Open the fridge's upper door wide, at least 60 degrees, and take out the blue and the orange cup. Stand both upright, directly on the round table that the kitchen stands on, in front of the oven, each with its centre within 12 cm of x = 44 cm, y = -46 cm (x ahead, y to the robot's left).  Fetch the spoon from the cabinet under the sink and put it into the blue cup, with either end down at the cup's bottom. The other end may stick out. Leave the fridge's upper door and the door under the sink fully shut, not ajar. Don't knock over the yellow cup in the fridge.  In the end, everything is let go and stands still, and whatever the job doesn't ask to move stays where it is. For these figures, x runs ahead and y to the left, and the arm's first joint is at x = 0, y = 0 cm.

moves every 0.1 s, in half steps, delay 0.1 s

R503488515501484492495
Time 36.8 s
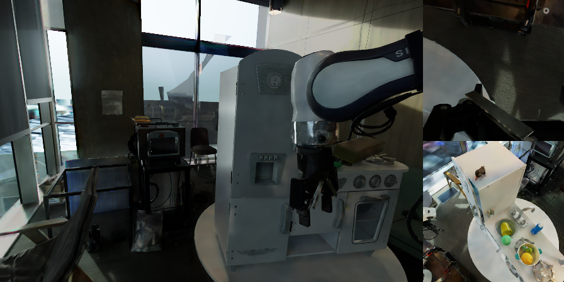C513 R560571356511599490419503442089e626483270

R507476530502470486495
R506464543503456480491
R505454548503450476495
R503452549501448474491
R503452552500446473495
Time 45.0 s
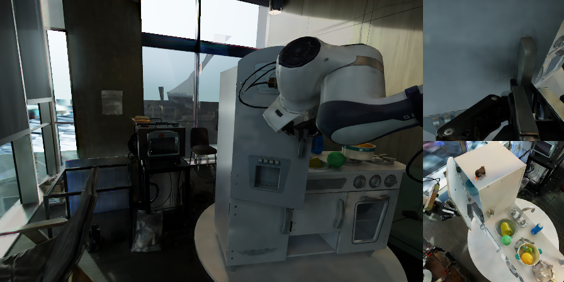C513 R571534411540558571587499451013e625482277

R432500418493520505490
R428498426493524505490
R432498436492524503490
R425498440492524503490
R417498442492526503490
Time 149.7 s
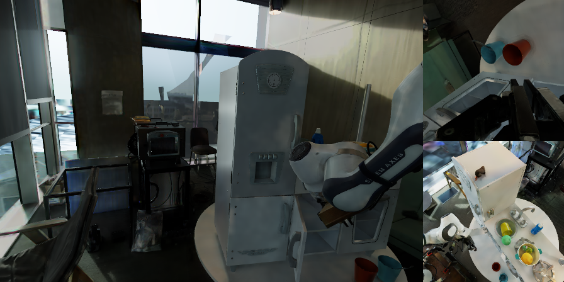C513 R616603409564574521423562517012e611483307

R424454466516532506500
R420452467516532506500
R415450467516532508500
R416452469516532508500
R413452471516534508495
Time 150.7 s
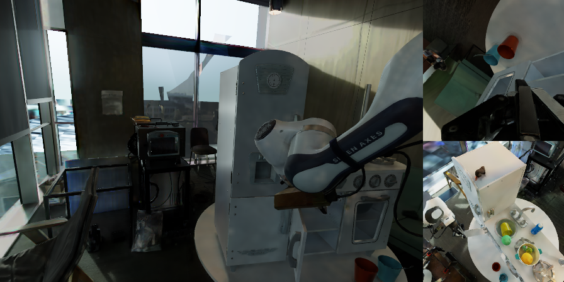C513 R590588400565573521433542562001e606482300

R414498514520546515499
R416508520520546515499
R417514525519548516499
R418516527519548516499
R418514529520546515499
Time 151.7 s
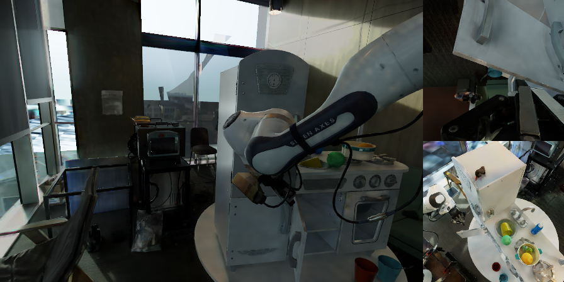C513 R568588408563576518473500596001e602487317

R484582509498510501499
R500582503495504503499
R516582498495498503499
R524578493494494502499
R547558483494488502499
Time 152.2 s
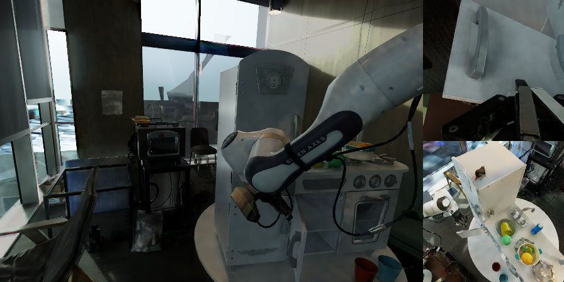C513 R569602409563576516478498598001e601490324

R564538476494484502499
R556518479496486501499
R569502480494478499499
R576494480494468499499
R573492482494466499499
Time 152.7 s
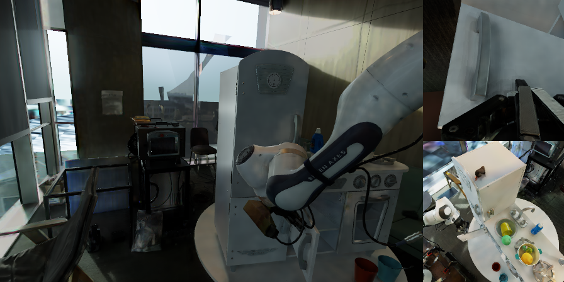C513 R579609407562576521471498596001e604488320

R582490488496462498499
R589490493495458496499
R582492498495460496499
R586492507495458496499
R586492517495456496499
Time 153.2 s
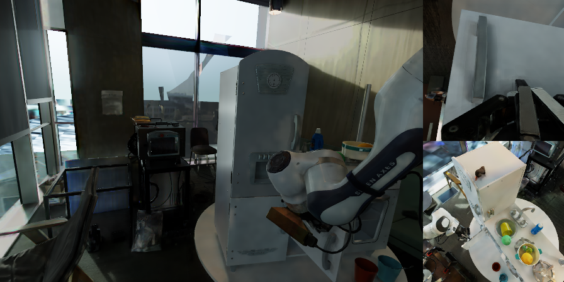C513 R595609407557575534452497587001e608483308

R578492520495458496499
R576492531495458496499
R573492541497456495499
R565494547497460495499
R562496556497458495499
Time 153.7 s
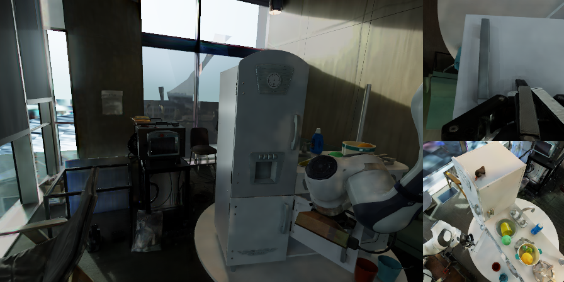C513 R610609412548574548432497573001e612482302

R560496567497456495499
R552498569497460495499
R548500584497460495499
R541504599498458494499
R533508602498460494499
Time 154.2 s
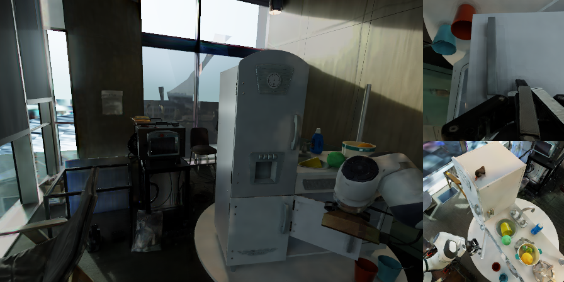C513 R621607420536573559416497554001e616482305

R529512610497460495499
R523516611498462497499
R516516609499464498499
R510516586499476498499
R505514580500480500499
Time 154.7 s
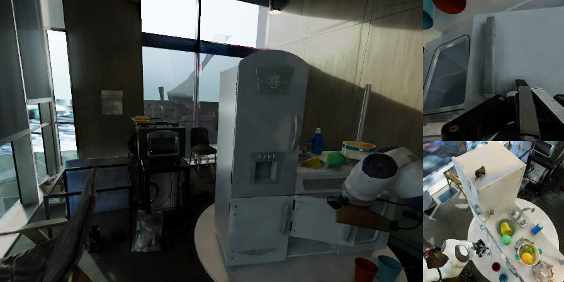C513 R626607434523572565406500533001e621485315

R500512572500482500499
R498508570500482500499
R502508565500484500499
R503508559502486499499
R502508555502486499499
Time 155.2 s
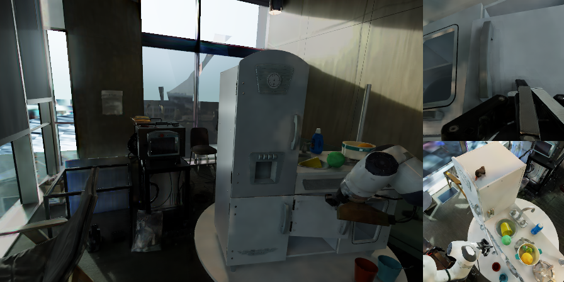C513 R626607441517572567403500524001e624488322

R501508553503488500499
R498506553501490502499
R498506553501490502499
R498506548501490502499
R499506543502492499499
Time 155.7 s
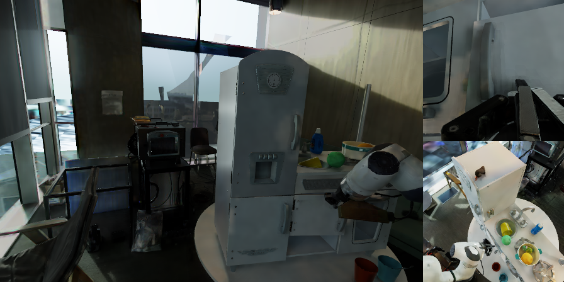C513 R626608445513572568402500519001e626490325

R500506537
R497506534
R498504531
R498504531
R500504527
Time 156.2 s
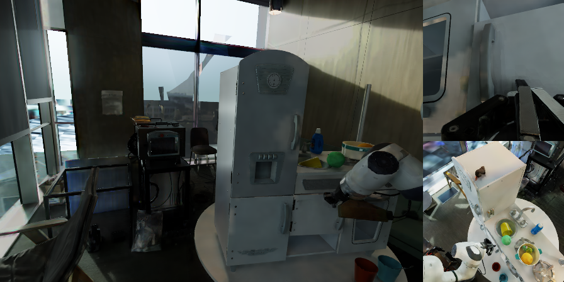C513 R626608447512572568401500517001e626491327

R501504519
R503504510
R500498510
R497494510
R497494510
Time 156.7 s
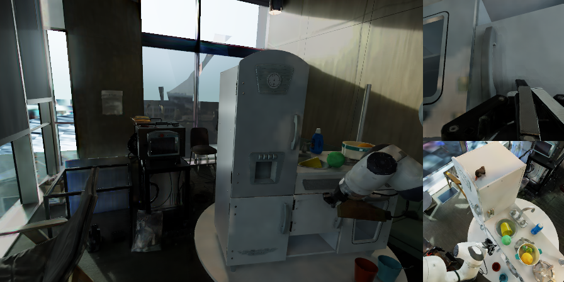C513 R627609448511572568401500516001e628492329

R497494510
R497494510
R497494510
R497494510
R497494510
R497494510
R499492478498504501516
R501492450496508501516
R503490432494510502514
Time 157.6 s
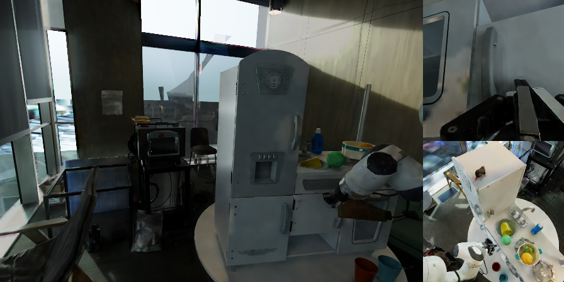C513 R627609448511573568401500516009e627492328

R499496410488518504540
R500500397483522504536
R501502391481524504532
R503500407486520500524
R507500414487518499540
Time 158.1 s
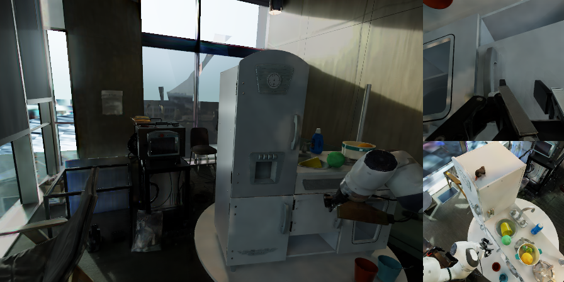C513 R625611440513578561403497524043e626489324

R512500420489518498540
R514502426488518497533
R513502429488518497525
R513500432489516495516
R511500433490516497507
